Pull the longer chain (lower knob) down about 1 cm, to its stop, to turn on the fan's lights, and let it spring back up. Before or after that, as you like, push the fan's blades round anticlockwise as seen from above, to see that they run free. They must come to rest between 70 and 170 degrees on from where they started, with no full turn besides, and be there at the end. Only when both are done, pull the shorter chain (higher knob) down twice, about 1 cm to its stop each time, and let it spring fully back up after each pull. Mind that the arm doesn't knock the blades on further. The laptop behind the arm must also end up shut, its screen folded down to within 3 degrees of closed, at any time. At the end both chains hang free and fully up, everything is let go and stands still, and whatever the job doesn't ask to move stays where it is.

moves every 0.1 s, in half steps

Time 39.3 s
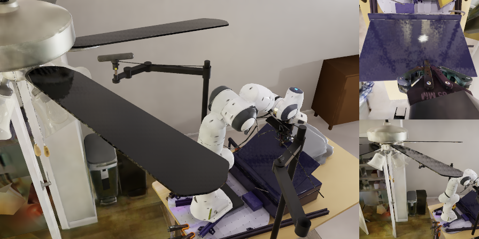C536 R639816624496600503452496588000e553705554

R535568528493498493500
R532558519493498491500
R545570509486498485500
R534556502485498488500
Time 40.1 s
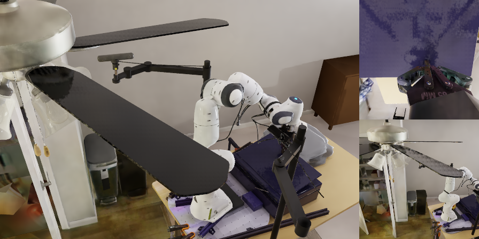C536 R646835628498600501451499587000e548712592

R514550502
R511540507
R509534511
R507528509
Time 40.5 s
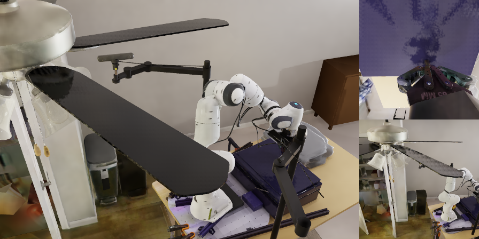C536 R647842628498600500451499587000e551716597

R507524507
R505520508
R505518508
R505514508
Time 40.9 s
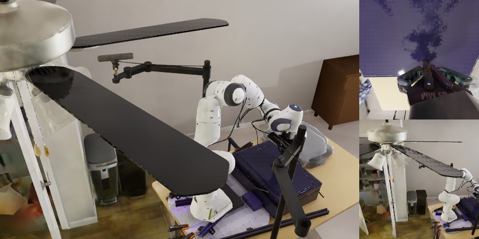C536 R648846628498600500451499587000e552717600

R505512508
R500500500500500500500
hold
R498498498
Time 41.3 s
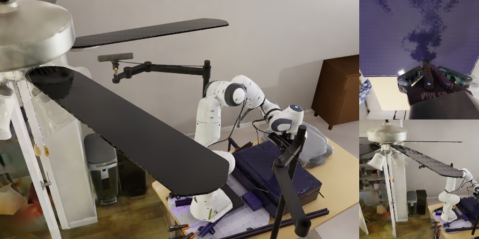C536 R648846628498600500451499587000e552717600

hold
R496498500
R496476500500500500514
R496456500500500500509
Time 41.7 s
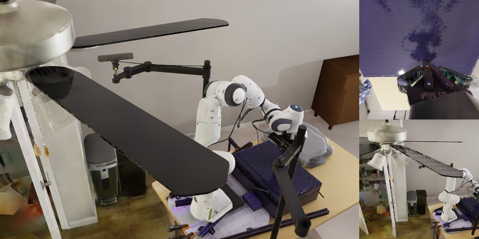C536 R648846628498600500451499587007e552717599

R496412500500500500540
R494374499500500500540
R486342503502502500540
R475326509506502501540
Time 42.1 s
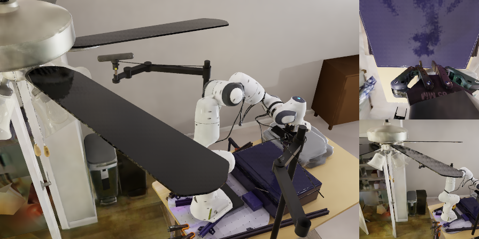C536 R652831627500600496450504587042e550714595

R469370507509502505540
R464422506511504507539e490458411
R470468499507504505527
R475492493502504504515
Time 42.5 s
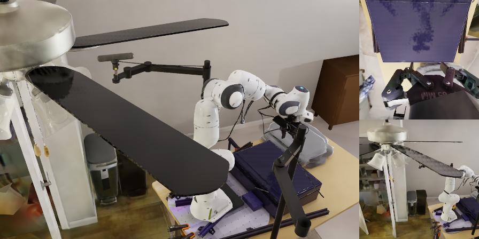C536 R651818629499600500450499587086e548709586

R475500495
R475500497
R480498498
R486494500
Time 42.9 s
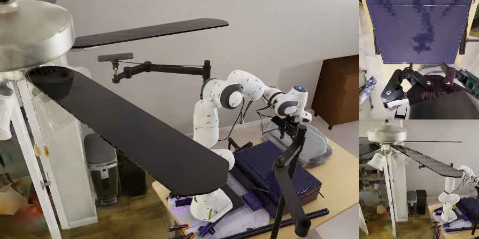C536 R648819628498600498451501587087e547709585

R492492501
R496492500
R500494500
hold
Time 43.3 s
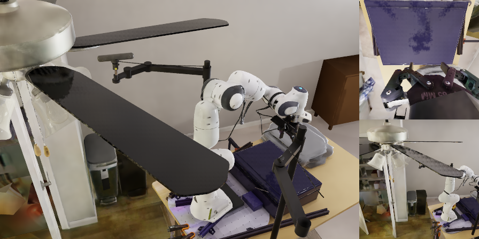C536 R647818628497600500451498587087e547707582

hold
R504504502
R504504502
R504504502
R506504501
R506504501
R506504499
R504504500
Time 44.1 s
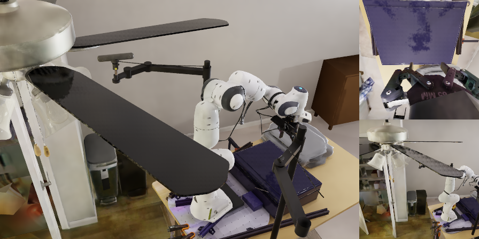C536 R647818629497600501451498587087e548707581

R504504500
R504504498
R506504497
R506504497
R504502498
R504500498
